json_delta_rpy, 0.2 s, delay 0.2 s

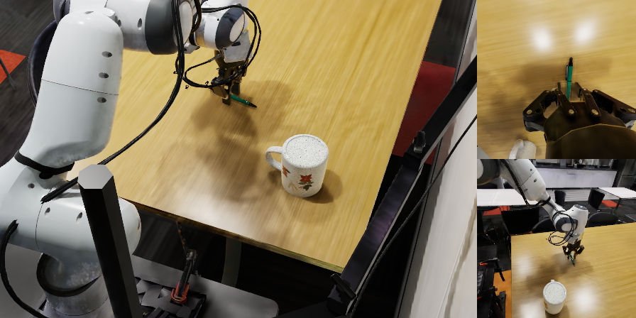R 679 -24 14, 0 0 -100, 98 -20 0, 40. Camera -474 -453 1120, 64 23 -74, 33 -94 0

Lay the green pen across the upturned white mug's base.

{"arm": {"position": {"x": -0.2, "y": -0.2, "z": -0.4}}}
